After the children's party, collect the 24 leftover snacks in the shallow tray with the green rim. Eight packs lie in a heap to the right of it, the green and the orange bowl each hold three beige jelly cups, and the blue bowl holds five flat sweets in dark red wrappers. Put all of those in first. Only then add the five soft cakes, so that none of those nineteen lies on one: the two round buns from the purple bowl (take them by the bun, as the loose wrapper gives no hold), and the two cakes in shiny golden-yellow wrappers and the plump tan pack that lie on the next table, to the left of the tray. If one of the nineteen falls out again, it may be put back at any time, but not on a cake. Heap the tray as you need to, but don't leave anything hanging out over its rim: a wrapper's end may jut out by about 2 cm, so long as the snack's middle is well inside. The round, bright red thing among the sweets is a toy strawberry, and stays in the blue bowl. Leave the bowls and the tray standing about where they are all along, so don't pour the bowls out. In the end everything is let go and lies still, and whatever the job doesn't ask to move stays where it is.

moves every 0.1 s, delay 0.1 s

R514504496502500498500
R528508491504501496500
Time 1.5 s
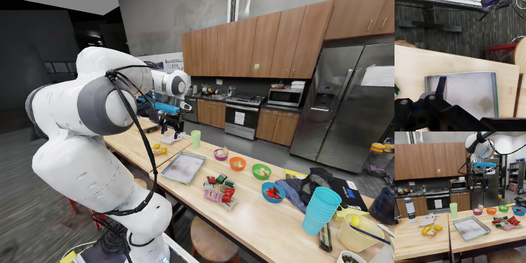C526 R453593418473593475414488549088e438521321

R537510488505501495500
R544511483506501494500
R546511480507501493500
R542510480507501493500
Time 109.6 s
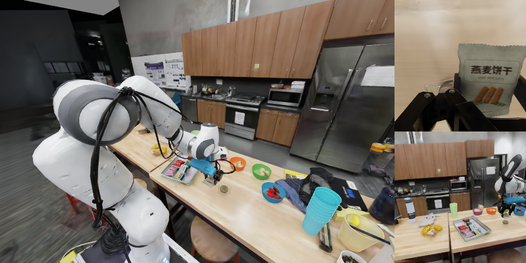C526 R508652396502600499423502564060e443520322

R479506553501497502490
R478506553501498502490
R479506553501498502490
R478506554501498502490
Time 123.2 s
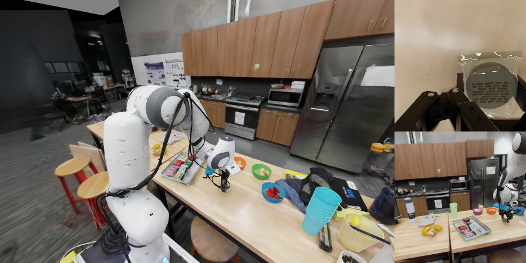C526 R531669401500600501531499595055e464526345

R496437492
R496461492
R496483491498502500490
R496497491497502500490
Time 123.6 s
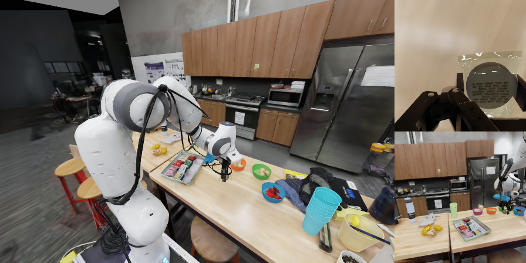C526 R531653401500600503531497595055e456522335

R497501491497502500490
R497501492497502500490
R498500494
R498498497
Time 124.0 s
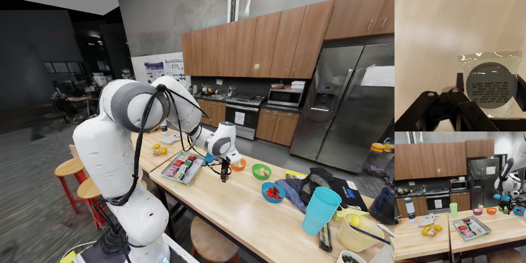C526 R530654399500600500533499595055e456522335

R498498500
R498497501
R498497502
R498498501
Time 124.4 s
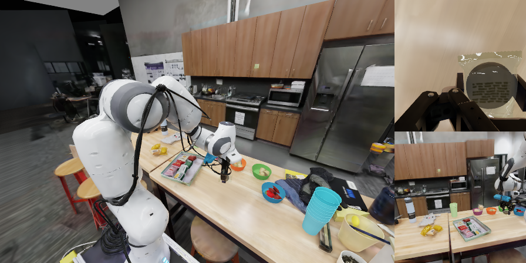C526 R530653399500600500533500594055e456522334

hold
hold
hold
hold
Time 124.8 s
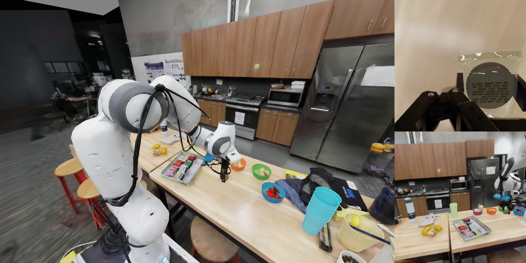C526 R530653399500600500533500594055e455522334

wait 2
R491500512500494500490
R482500524500488500490
R476500531500485500490
R472500536500482500490
R472500538500480500490
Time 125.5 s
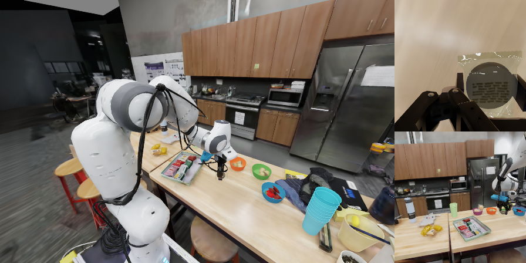C526 R524653405500600500525500597055e455522335

R475500537500480500490
R476500538500480500490
R476501540500479501490
R478502539500480501490
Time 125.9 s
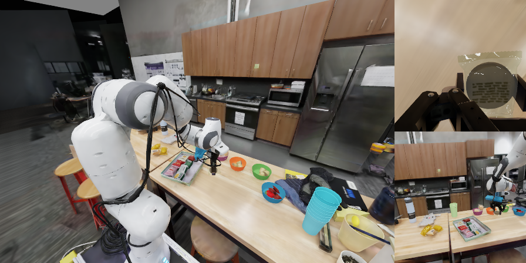C526 R514652416501600501504499600055e453522337

R477504541499480501490
R476505543499480501490
R476505542499480502490
R475506543499480502490
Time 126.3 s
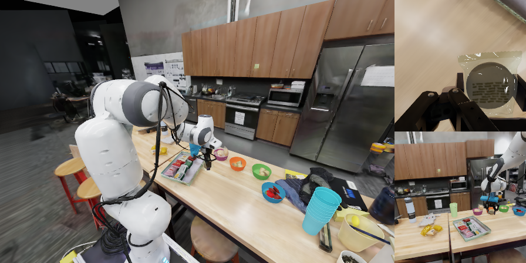C526 R506651425502600501487499599055e453522339

R475506544499480502490
R475506543499481502490
R474506544499480502490
R473506545499479502490
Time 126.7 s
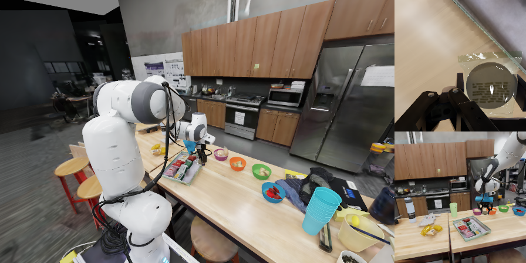C526 R497651437502600501467500594055e453524345

R475506544499480502490
R474507545499480502490
R473507546499480502490
R474508544499480502490
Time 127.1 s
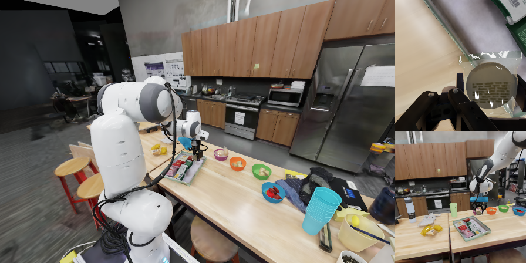C526 R488651447501600501450500587055e453525350

R474508545499480501490
R473508546499479501490
R474508545498480501490
R473508546498480502490
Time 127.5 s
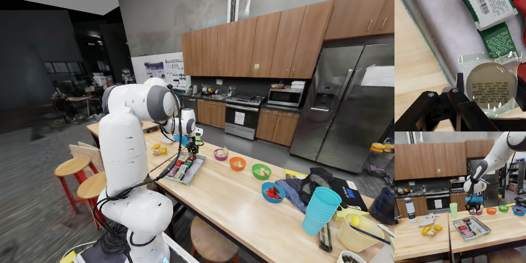C526 R481651457502600501437500577055e453527355

R472509547498479502490
R473509545499480502490
R473515545499479502490
R472520545499479502490
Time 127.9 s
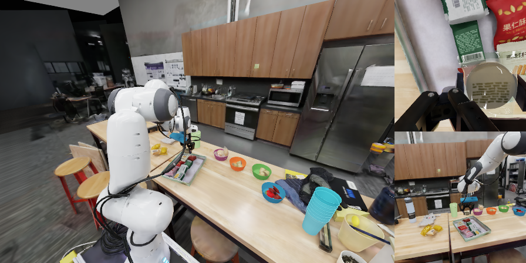C526 R472651467502600501423501564055e453530362

R474523543499480502490
R479534536499483502490
R485545529499486502490
R490549524499488502490
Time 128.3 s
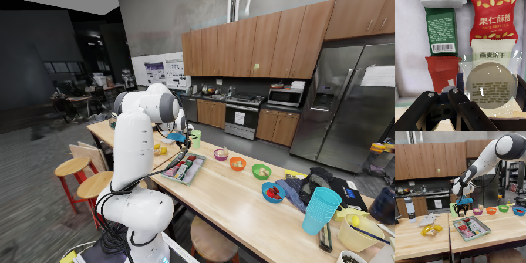C526 R465655476502600501414501550055e453535370

R494548521500492502490
R496544518501494502490
R497535516501496502490
R497528515502497502490
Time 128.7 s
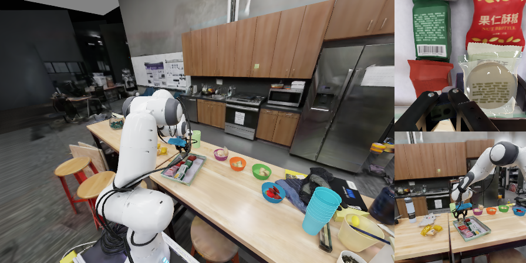C526 R464668478502600498410502544055e455541377

R497519514502497502514
R498514513502497502512
R498510512502498502512
R498509512502498502507
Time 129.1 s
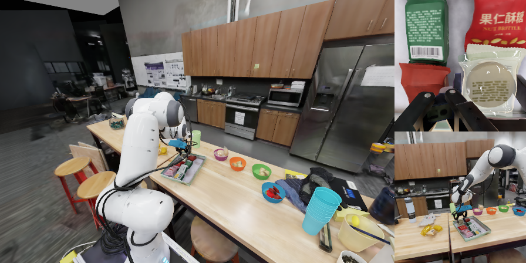C526 R464671478501600498410502544063e455542379

R498509511502498502500
R498510511502498502500
R497510509
R498508507
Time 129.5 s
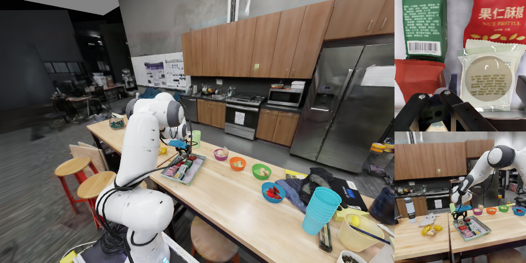C526 R464671480501600499410501543067e456543380

R498504504
R498500502
R498498500
R498475499
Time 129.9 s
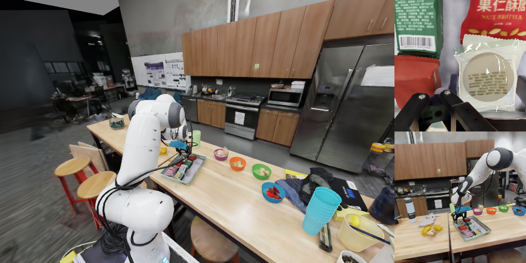C526 R463674482501600500409501542067e456545381

R499453498
R511437493
R522428486
R533441479
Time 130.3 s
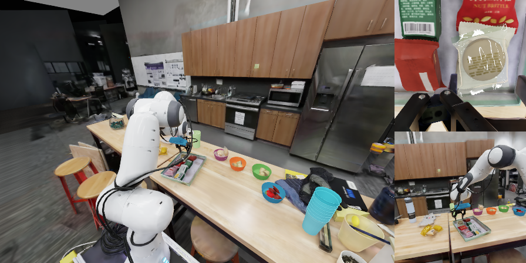C526 R465661484500600502409499542067e456541377

R540459475
R542475474
R543486473497500500500
R543491473497500500500
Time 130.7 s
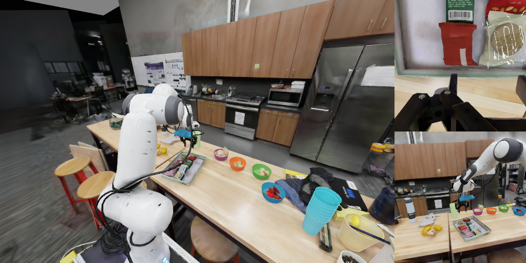C526 R477650481500600503409499542067e458537372

R542491473
R542489473
R542488473
R542487474
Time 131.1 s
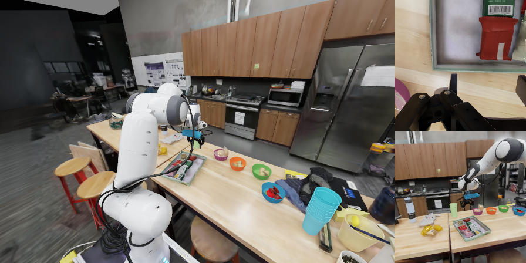C526 R493649476500600502409499542067e462536369

R543487475
R543487476
R543487477
R542487478498500501495
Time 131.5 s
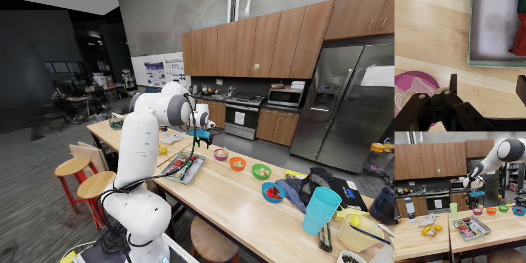C526 R505647472500600502409499542067e464536367

R542487479498500501495
R542487480
R543488480
R543489481
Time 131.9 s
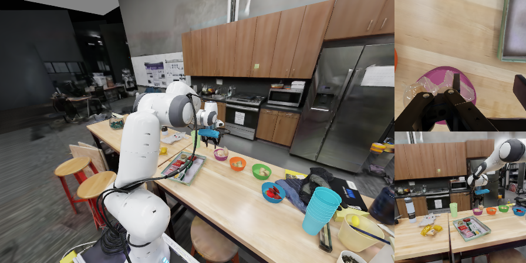C526 R521643466501600502409499542062e468536366

R543491483
R543492484
R544493485
R544494486
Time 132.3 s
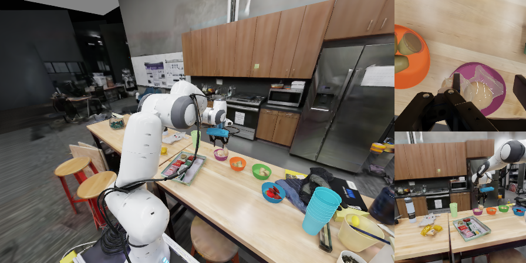C526 R534641462501600502409500542062e472537365

R545494486
R544495486
R541496487
R531497490
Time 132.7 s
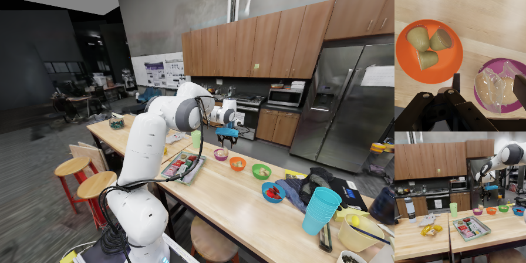C526 R548639458501600502409500542062e476540365

R525502492
R519505494
R516507494
R514507494
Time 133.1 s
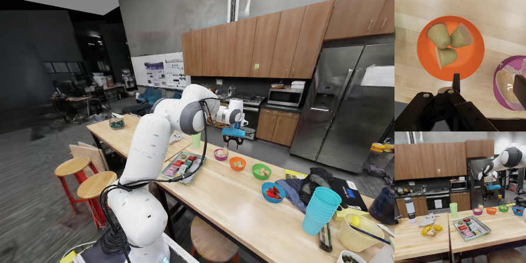C526 R555640456501600502409500542062e480542366

R512506494
R511505494
R509503494
R509503494
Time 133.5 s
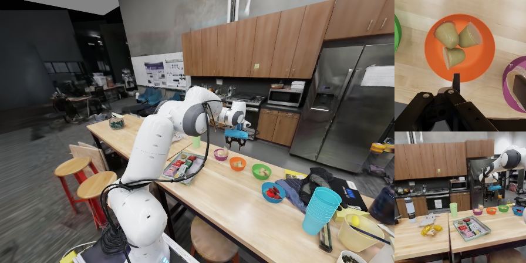C526 R559642455500600502409500541062e481544367

R508503494
R507502495
R504501495
R502500496
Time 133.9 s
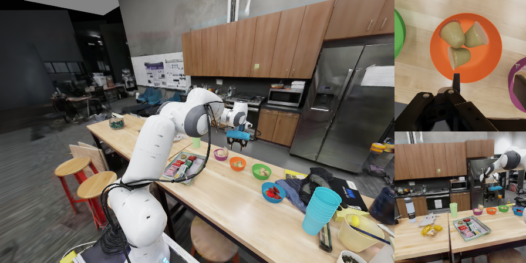C526 R561643455500600502409500541062e483545368

R501499496
R500498496
R500498495
R500498496
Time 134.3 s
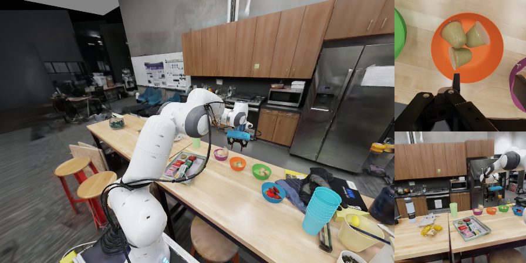C526 R561643454500600502409499542062e483546368

R500499498
hold
hold
hold
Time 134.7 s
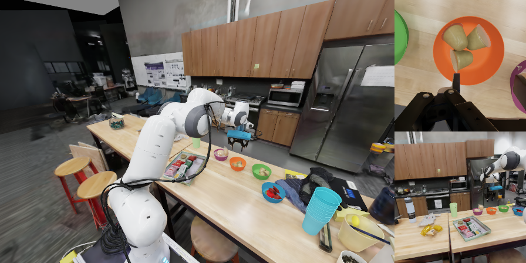C526 R562643453499600501409499542062e483546368

hold
hold
hold
hold
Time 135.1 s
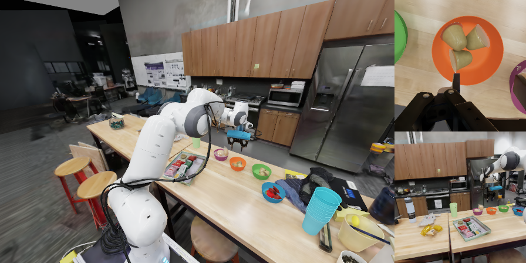C526 R561643454499600500409499542062e483546368

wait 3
R505512500500500500495
R511525500500499500495
R515537501500498500494
R518544503
R516547505501497499500
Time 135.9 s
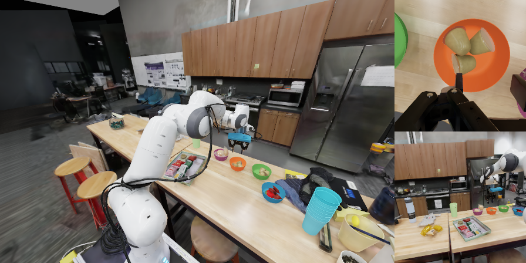C526 R563651453498600498409499541055e485550370

R512547505502497499500
R509545505502498498500
R507544504502499498500
R506539503502499498500
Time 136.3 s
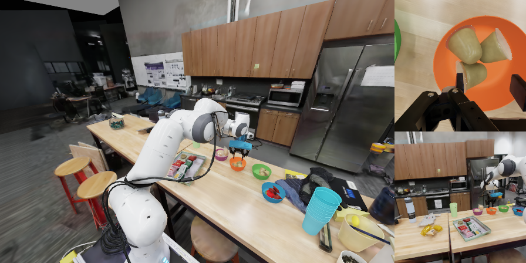C526 R565664453498600498408499540055e488555373

R505534503
R505526502
R505520502
R504511503
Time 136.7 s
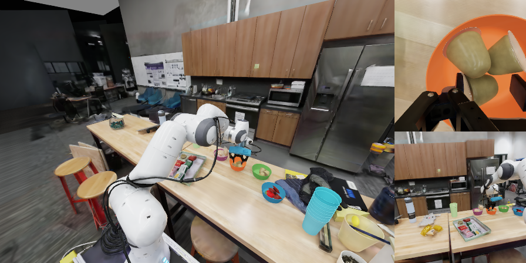C526 R565675453499600498408500540055e491560375

R504505503
R504501503
R504499503
R504500502
